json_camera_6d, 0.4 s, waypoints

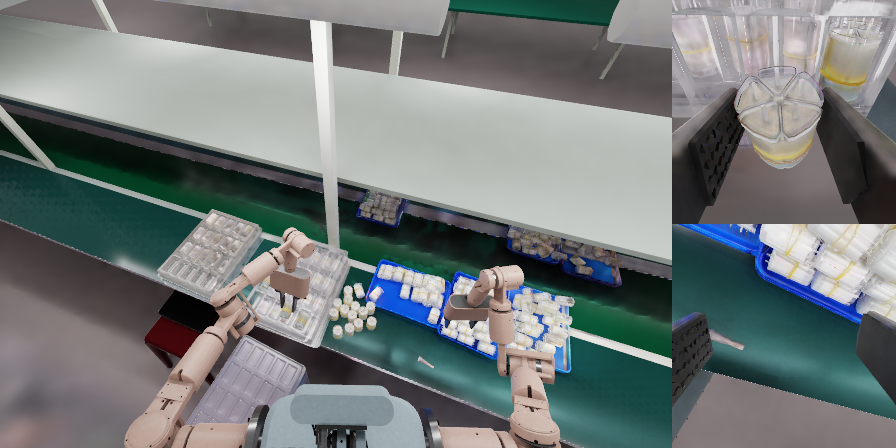R 452 369 1177, 4 64 77, 100 0 -5, 82. L -181 312 1217, -10 84 53, 93 27 -25, 40. Camera 1343, -3 -63 -77
{"right": {"position": [0.452, 0.369, 1.177], "rotation": [0.029, -0.767, 0.641, 0.999, -0.003, -0.048], "gripper": 0.082}, "left": {"position": [-0.181, 0.312, 1.217], "rotation": [0.358, -0.465, 0.810, 0.928, 0.274, -0.254], "gripper": 0.040}}

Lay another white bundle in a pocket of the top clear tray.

{"right": {"position": [0.452, 0.368, 1.177], "rotation": [0.028, -0.766, 0.643, 0.999, -0.004, -0.048], "gripper": 0.082}, "left": {"position": [-0.179, 0.330, 1.234], "rotation": [0.361, -0.463, 0.809, 0.926, 0.276, -0.256], "gripper": 0.030}}
